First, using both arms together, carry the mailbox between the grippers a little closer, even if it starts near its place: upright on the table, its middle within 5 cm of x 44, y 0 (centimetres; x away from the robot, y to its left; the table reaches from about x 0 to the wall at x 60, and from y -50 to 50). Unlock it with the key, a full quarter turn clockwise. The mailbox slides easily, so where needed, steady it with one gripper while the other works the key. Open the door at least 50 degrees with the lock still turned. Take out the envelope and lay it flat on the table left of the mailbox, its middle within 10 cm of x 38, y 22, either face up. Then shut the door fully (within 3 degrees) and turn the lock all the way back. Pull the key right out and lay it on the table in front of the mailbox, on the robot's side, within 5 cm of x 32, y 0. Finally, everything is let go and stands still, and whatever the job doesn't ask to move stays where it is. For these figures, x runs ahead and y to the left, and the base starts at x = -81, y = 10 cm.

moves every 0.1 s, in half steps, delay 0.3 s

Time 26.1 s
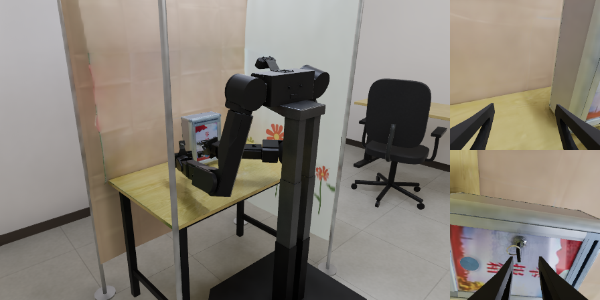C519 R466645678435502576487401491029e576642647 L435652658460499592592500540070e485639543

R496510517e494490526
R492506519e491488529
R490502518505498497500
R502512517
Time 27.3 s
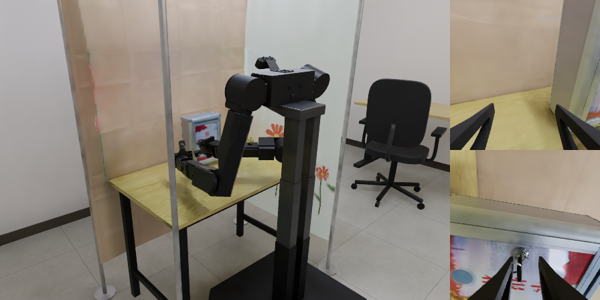C519 R463646683435503576486401491029e572639652 L435652658460499592592500540070e485639543

hold
hold
hold
R500502500500500500470
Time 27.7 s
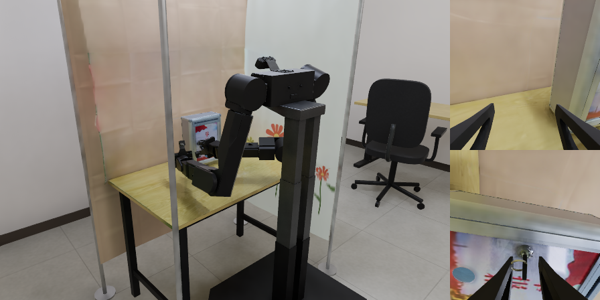C519 R463647683435503576485402491029e572639652 L435652658460499592592500540070e485639543

R499502502500500500470
R499502502500500500484
hold
hold
hold
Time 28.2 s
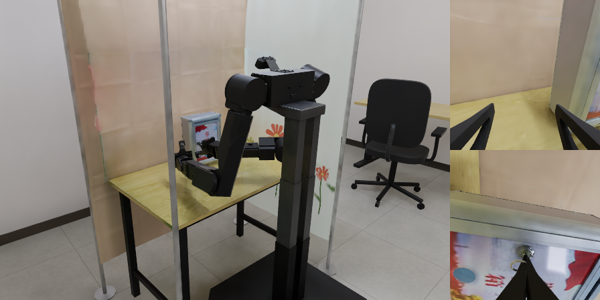C519 R463647683435503576485402491002e572639653 L435652658460499592592500540070e485639543

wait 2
R499498502475502531497 L497500500500500500494
R499498502450502560497 L500500500500500500494
R504500501440506570497
R501498496437506570497
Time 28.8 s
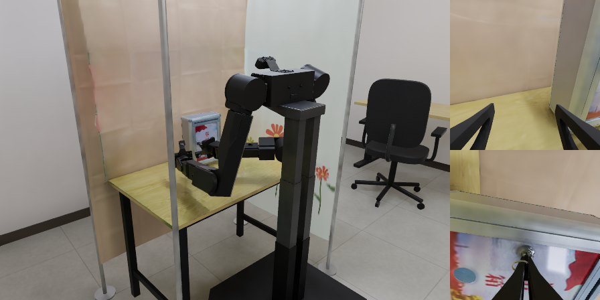C519 R463647683434503575489401494004e572639651 L435652658460499592592500540069e485639543

R499498494437506570497e482506456
R499498494438506568497e481502466
R498498493445502566497
R498498490441502568497
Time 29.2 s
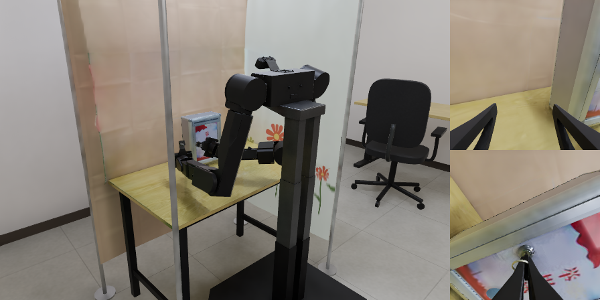C519 R464648684435503576544420540004e571642642 L435652658460499592592500540064e485639543

R499494492437506570497
R502494491437506570497e491502461
R504494493464504540497e499500486
R502492494495500509497
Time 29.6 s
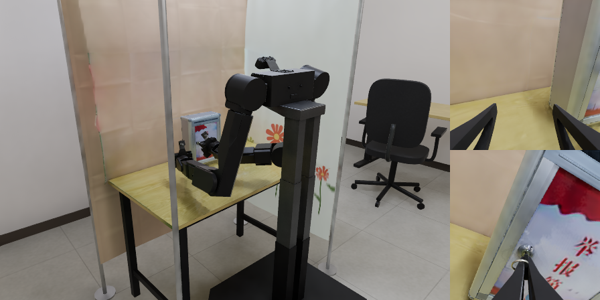C519 R463648685434502575570463562004e568642637 L435652658460499592592500540064e485639543

R509494489502494501497
R513496485502488501497
R525492476500478503497e562510535
R531492471499472504497e575510547
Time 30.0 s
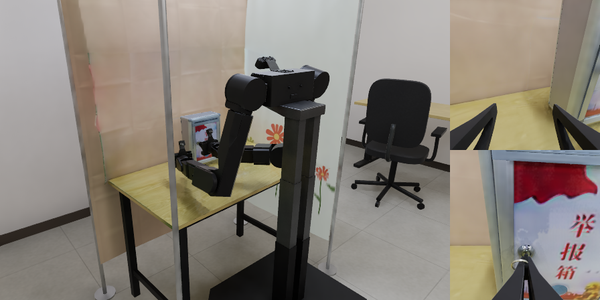C519 R463648685435503576576495565003e569642634 L435652658460499592592500540064e485639543

R541490469503464503497
R548492467500462503497
R555490468499460502497
R555490471499460502497
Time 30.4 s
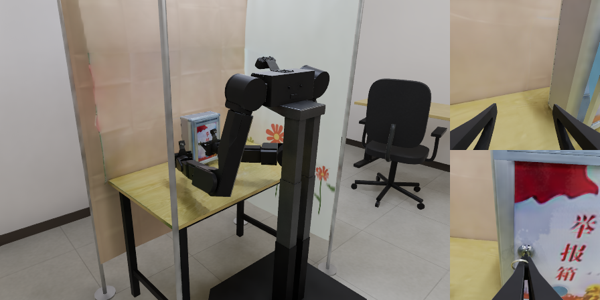C519 R467648681422502562562495578003e580643642 L435652658460499592592500540064e485639543

R556492476500462503497 L516504503500504500500
R555492481500462503497 L535506508500510500500
R556494486500462503497 L559514510498514499500
R553492489502464501497 L577516514497518500500
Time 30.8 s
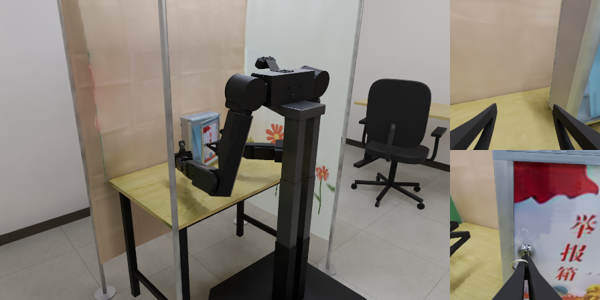C519 R476647676407502537537496593003e597642652 L435652658460499592592500540064e485639543

R538494492501476498497 L564508514500516500500
R535496495501476498497 L560508519502514501500
R539496493499468502497 L562510523500514503500
R536498501503476500497 L559512520498514499500
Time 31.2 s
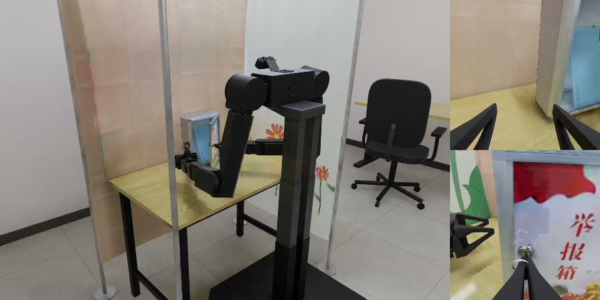C519 R486647675401502515515496599003e610636663 L446655659469500595595499531064e487640543

R529496509503480500497 L556518520498512499500
R529496503499476502497 L547518521499510502500
R531498510502476501497 L551520526500510500500
R518496512503488500497 L533514520498506499500
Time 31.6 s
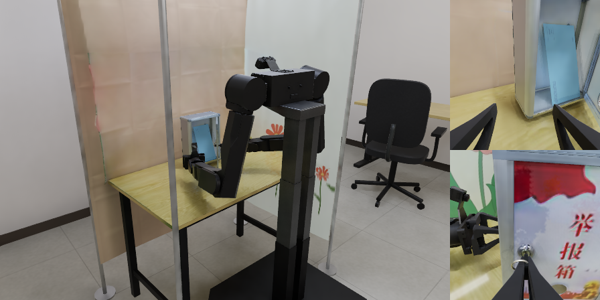C519 R492647673400501496496498600003e616630671 L455657663476499597597500524064e489641544

R512498510500492500497 L523514516497506500500
R515498504499488502497 L520510517499506502500
R515498507500488500497 L523512519499506502500
R512498507500492500497 L522508518
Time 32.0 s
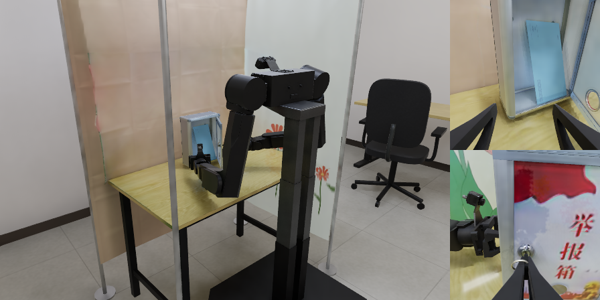C519 R496647674401501485485497599004e618626676 L462658666480498598598499520064e491642546

R511498506500492500497 L514502517499504502500
R511498506500492500497 L513502516
R511498506502494501497 L510502516500504503500
R509498505500494500497 L513502519500506503500
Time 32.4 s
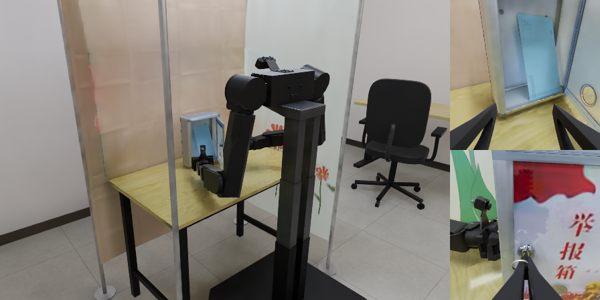C519 R498647675403500477477498597004e618623679 L466661667482499598598499518064e492642547

R507498504 L509500518
R505498504 L503494515
R504498501 L499490514
L497490513
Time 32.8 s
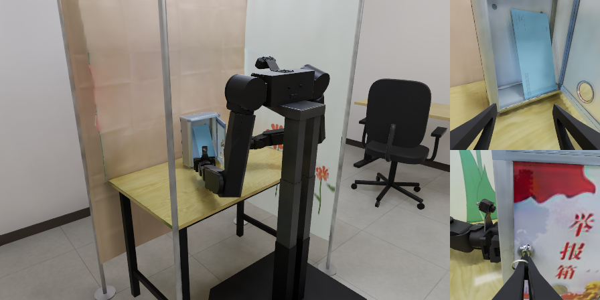C519 R500647676404501472472498596004e618621681 L469663668484500599599499516064e492643548

L497490513
L497490513
L497492510
L499498504
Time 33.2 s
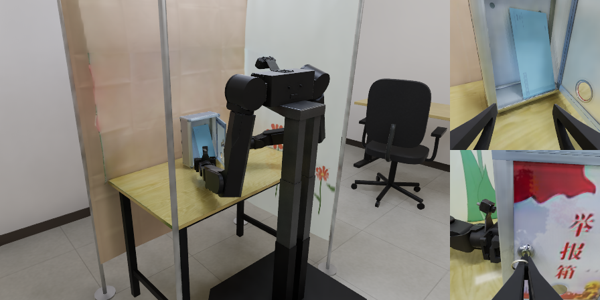C519 R500647676404501472472498596004e618621682 L469663669484500599599499516064e492643548

hold
hold
hold
hold
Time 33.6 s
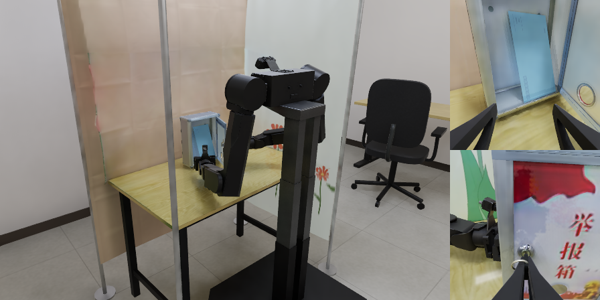C519 R500647676404501472472498596004e619621682 L469662670485499599599500515064e491643551

L499506517497500500500
L500512534493498499500
L502520557490498497500
L505522569487498497500
L502520551488498498500
L502520548490498497500
L501532552487496497500
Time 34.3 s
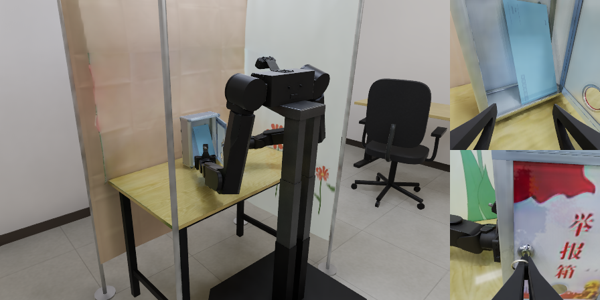C519 R500647676404501472472498596004e619621682 L469665678484505599599500516064e491643556

L503526549490498497500
L504514548494500498500
L497518539493498499500
L494520529494498498500
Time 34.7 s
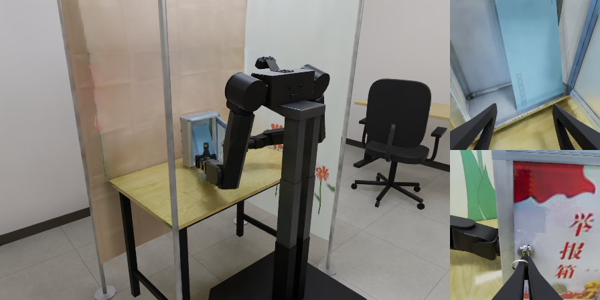C519 R500647676404501472472498596004e619621682 L469669689482513598598500518064e491643567

L498510527
L496510523
L494510523
L497504516
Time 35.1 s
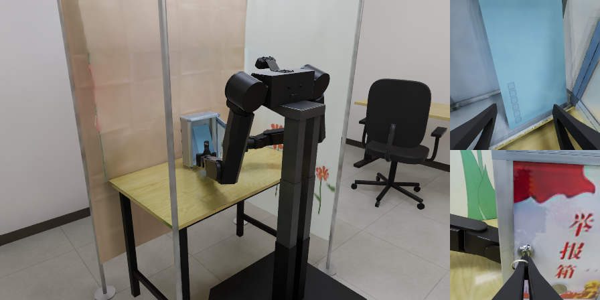C519 R500647676404501472472498596004e619621682 L469671696482516597598500519064e490641576

L498504512
L498506509e484492513
L499506514e483490517
L496504515
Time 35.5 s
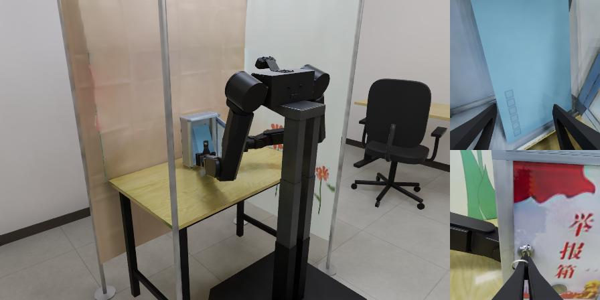C519 R500647676404501472472498596004e619621682 L468672700482516597598500519064e489640582

L487506510
L494508508
L501504506
hold
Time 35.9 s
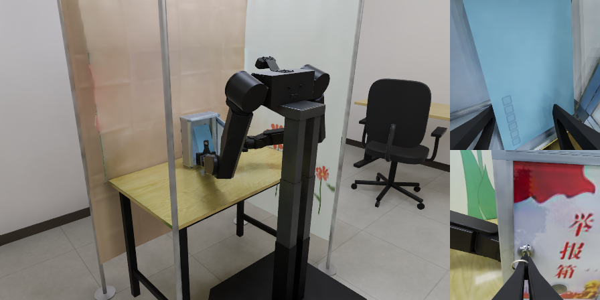C519 R500647676404501472472498596004e619621682 L467673703482517597598500518064e487638584

hold
hold
hold
L498500499500500500460
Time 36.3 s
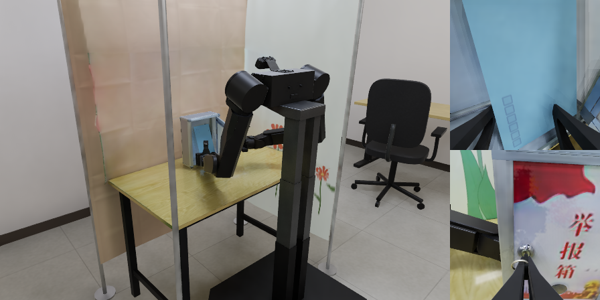C519 R500647676404501472472498596004e619621682 L468673704482517597598500518064e487638586

L500500497500500500460
L499498494500500500460
L499498494500500500470
L499492492500500500487
L496488489500498500493
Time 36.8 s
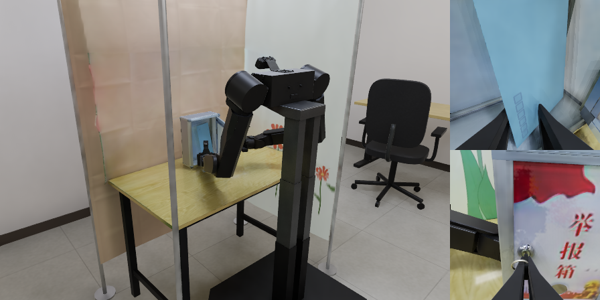C519 R500647676404501472472498596004e619621682 L468673704482517597598500518014e487638585

L495476491503498500495
R498498496 L495472491
R498498496 L493472484e490504474
R498498496 L490474474e488504467
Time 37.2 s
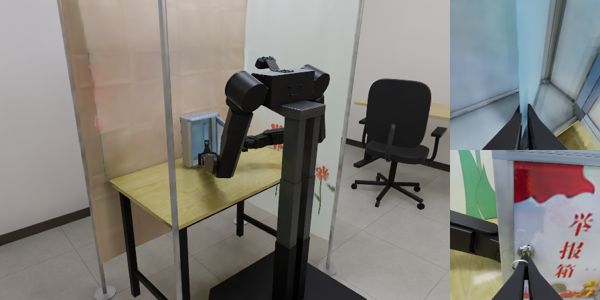C519 R500647677404501473473497596004e619621682 L470673704484518597599500517005e487638585

L489484454
L490488440
L500496422
L504502410
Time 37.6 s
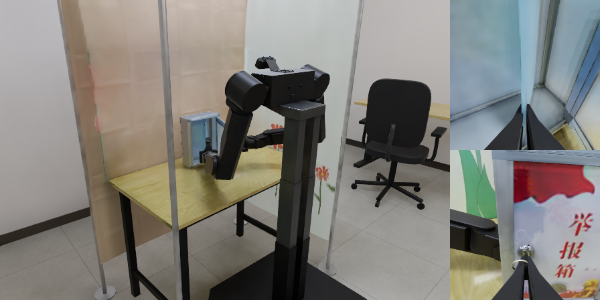C519 R501647677404501473473497596004e619621682 L471668702484517597599499516002e487639580

L502504432
L501502433
L503496427
L503500430
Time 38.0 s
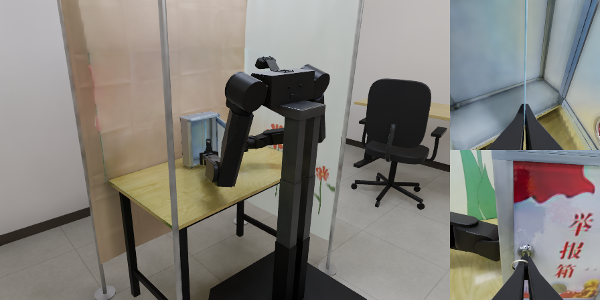C519 R501647676404501472472498596004e619621682 L473668690484517597599499517000e488642568

L505510429
L502500434
L504496433
L498504449
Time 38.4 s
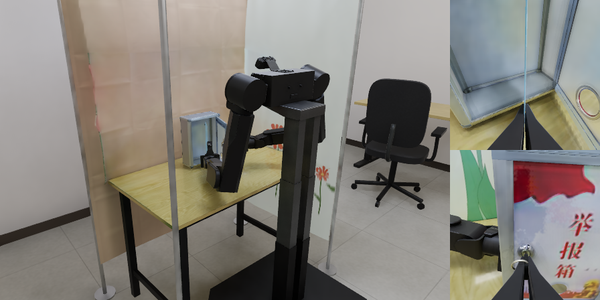C519 R501647676404501472472498596004e619621682 L474667681483516597599499517000e490643559

L498504459
L498498462
L499502457
L499508457
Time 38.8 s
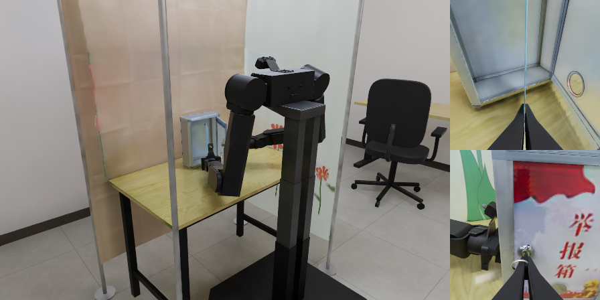C519 R501647676404501472472498596004e619621682 L476666673483516597599499517000e492643550

L497506463
L497504466
L497504466
L497504466
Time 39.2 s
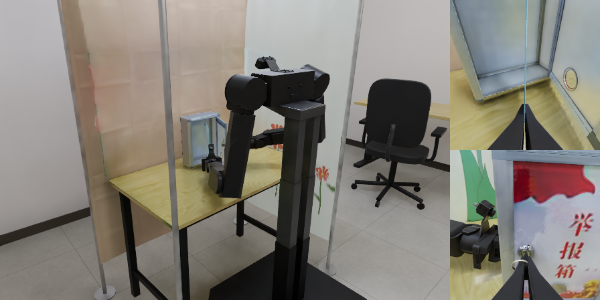C519 R501647676404501472472498596004e619621682 L477666669483516597599499517000e492642547

L496504468
L495504475
L494506479
L494506482
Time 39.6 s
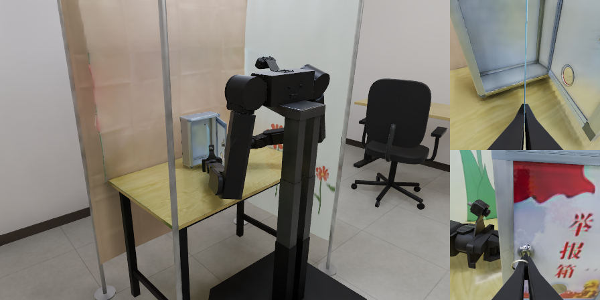C519 R501647676404501472472498596004e619621682 L477666666483516597599499517000e493642544

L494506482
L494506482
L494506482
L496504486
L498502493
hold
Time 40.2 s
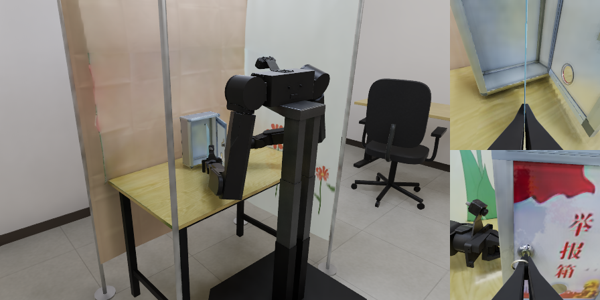C519 R501647676404501472472498596004e619621682 L476666664483516597598499518001e493642543

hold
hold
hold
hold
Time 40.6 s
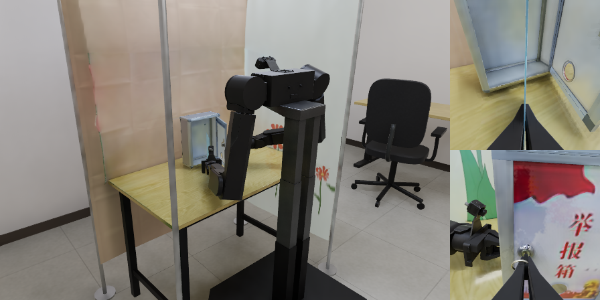C519 R501647676404501472472498596004e619621682 L476666664482516597598500518001e493642541

L495492491500496497500
L490482484501494493500
L483468473503490487500
L474458468506486484500
L474452466507484485500
L476452467507486485500
L487468481505492491500
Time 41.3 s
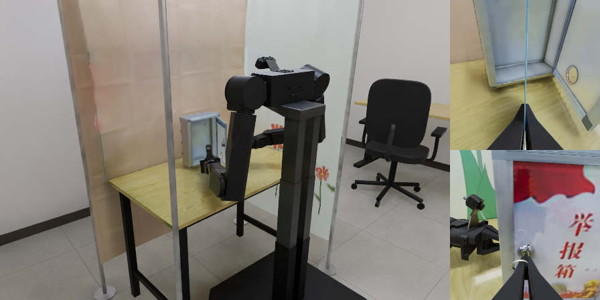C519 R501647676404501472472498596004e619621682 L473662659477518596596490525001e495641537

L494482495
L500496503
hold
hold
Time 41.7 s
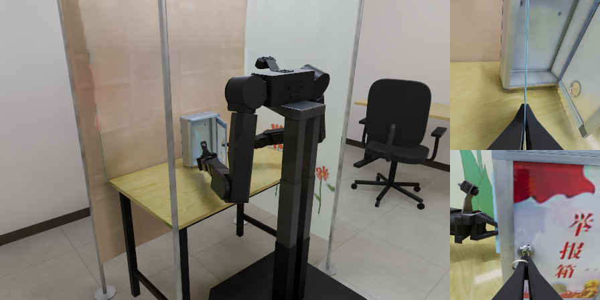C519 R501647676404501472472498596004e619621682 L470657654472517595593482531001e498641533

L494500498502496494500
L488500493506492487500
L479502485509484476500
L477506481511480471500
L480506483514478467500
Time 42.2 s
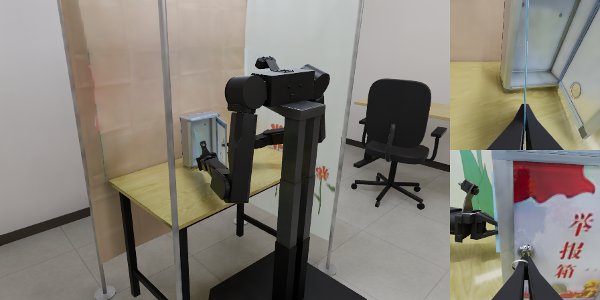C519 R501647676404501472472498596004e619621682 L468656653471517594592478533001e499641533

L482506488515480466500
L475512492512480466500
L470516496511480468500
L476516504511484465500
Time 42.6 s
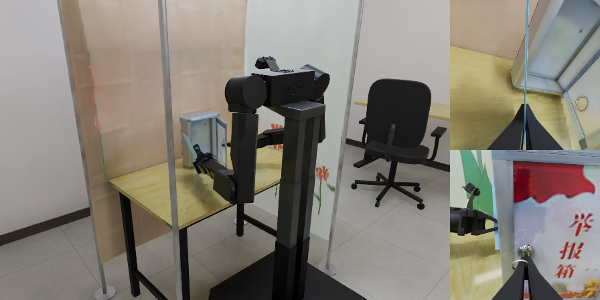C519 R501647676404501472472498596004e619621682 L463657649462516591582459541001e503641532

L481518507511486462500
L478516511512486463500
L476512516514488465500
L472512521514488465500
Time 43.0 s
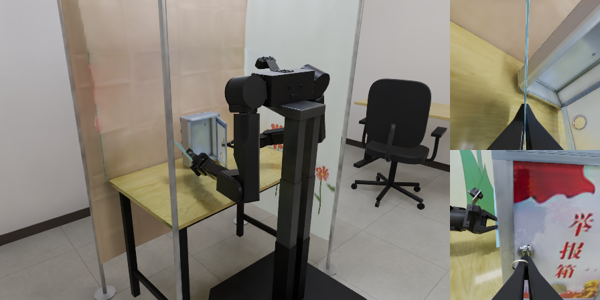C519 R501647676404501472472498596004e619621682 L458659647456519588564437545001e509643534

L467508524514488465500
L470510524514488465500
L470510524514488465500
L471512525512488463500
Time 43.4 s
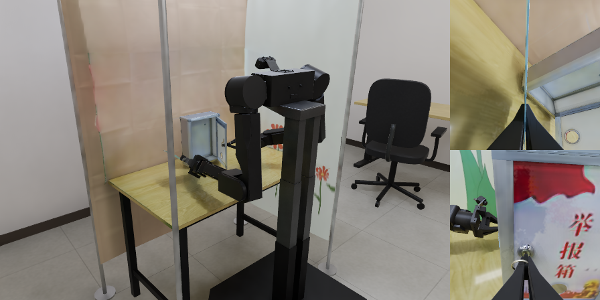C519 R501647676404501472472498596004e619621682 L453663647455525586538418543001e512644539

L470512527514486465500
L470510530515486463500
L471512528515488463500
L474510528514488465500e484502538
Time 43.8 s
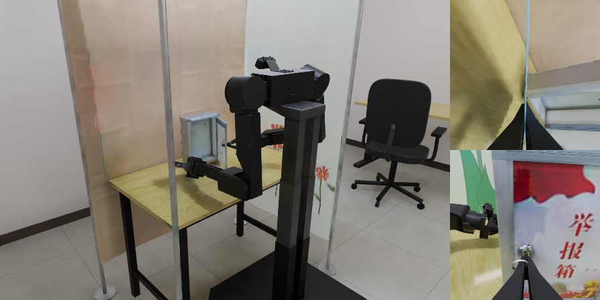C519 R501647676404501472472498596004e619621682 L448666649455529584515409540001e513645545

L477512525514488465500e481502536
L480516525508496478500
L477520522503496490500
L484520523502498494500
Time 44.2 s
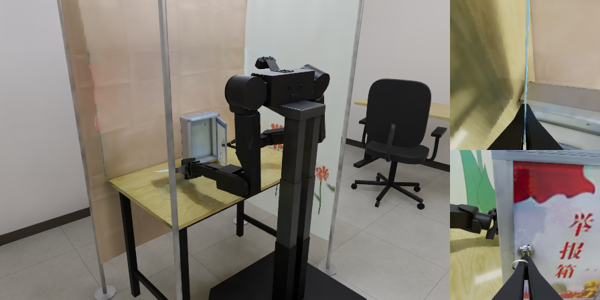C519 R501647676404501472472498596004e619621682 L443670652456534583484406530001e513646552

L491516521
L490512518e476498506
L492510519e473498504
L493510518
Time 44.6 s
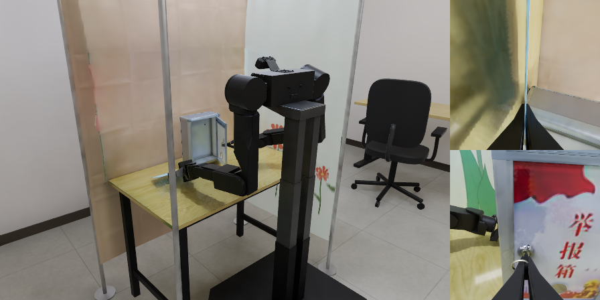C519 R501647676404501472472498596004e619621682 L441675653457536583479407529001e510646554

L493510518
L495510519
L496508517
L499504514
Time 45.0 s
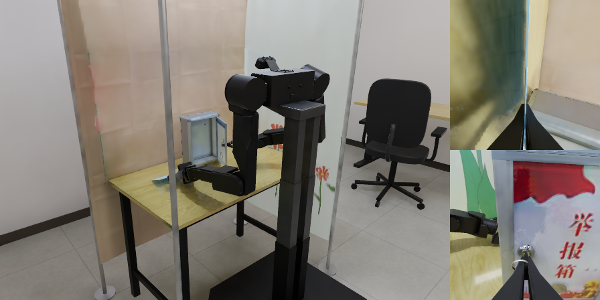C519 R501647676404501472472498596004e619621682 L440677653456535583478406528001e508646554

L500504513
L500504513
L500504513
L500504513
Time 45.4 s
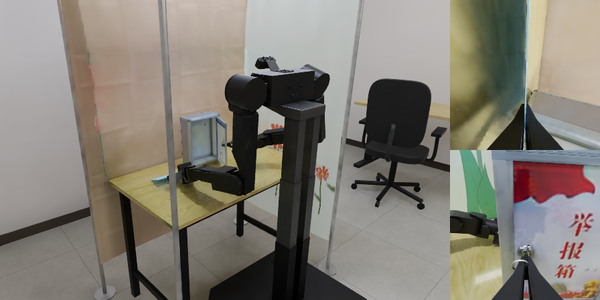C519 R501647676404501472472498596004e619621682 L439677654456534583478406527001e507646555

L501504508
L502504504
hold
hold
hold
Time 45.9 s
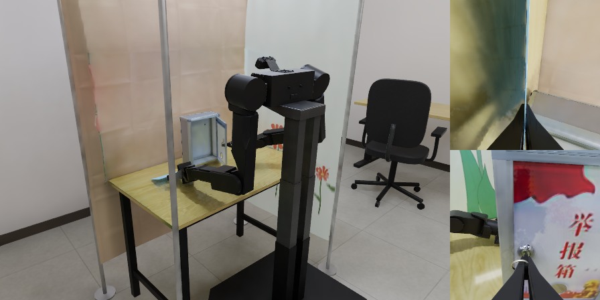C519 R501647676404501472472498596004e619621682 L439677656456534583478406527001e507646556

hold
L501502498494500495532
L501502498486500491532
L501486496481500492523
L503482487475500492506
L511482471478502495500
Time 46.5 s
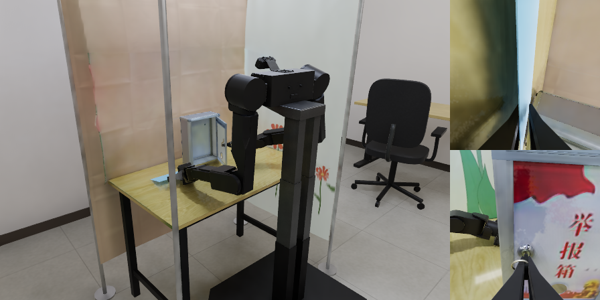C519 R501647676404501472472498596004e619621682 L440680655458541581473409533027e506646557

L516482456484500497500
L519476446493500502500
L527472439e528498438
L514444467505504507500
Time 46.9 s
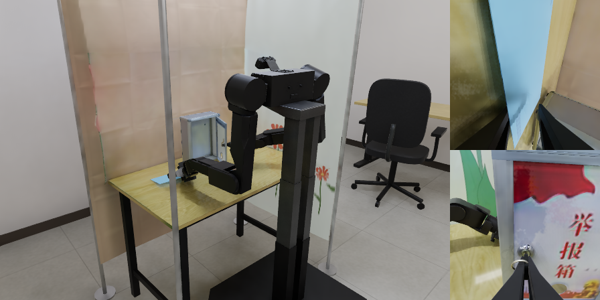C519 R501647676404501472472498596004e619621682 L442680652463558573465419547031e505646556

L504418501510508510500
L497398526514510511500
L498418524512508510500
R496500499502502501497 L488414524514506511500
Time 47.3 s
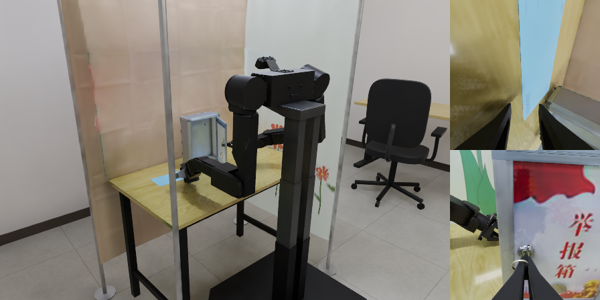C519 R501647676404501472472498596004e619621682 L446678644465560572466420550031e507646549

R491500498500506500497 L492410525512508510500
R488500495500510500497 L494394532515510513500
R492502494500506500497 L492410525514506511500
R491500495500508500497 L495414522514506511500
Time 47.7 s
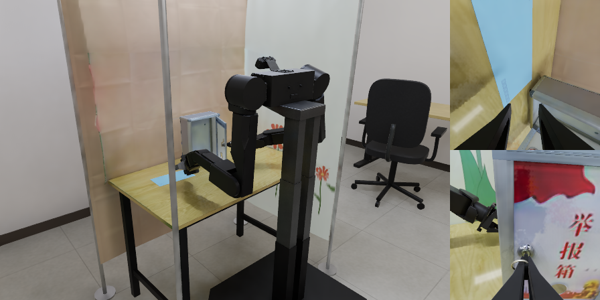C519 R500647677403501474474497596004e619621681 L447666648469556577470417548031e504645550

R483498499502514501497 L499414523514510509500
R478498495500516503497 L497396529515512510500
R487498497500510500497 L491412521513506513500
R484498497500512500497 L496414520514506511500e484498523
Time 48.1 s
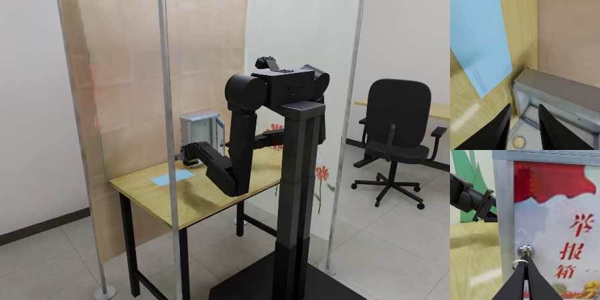C519 R497647675402501481481497598004e618623679 L448654652472551581475414545031e500645552

R478498498502518501497 L503416521512508507500e481496526
R472498493502522501497 L498396527515508513500
R481498495500514500497 L498410524515506513500
R483498496499512502497 L499418517512508510500
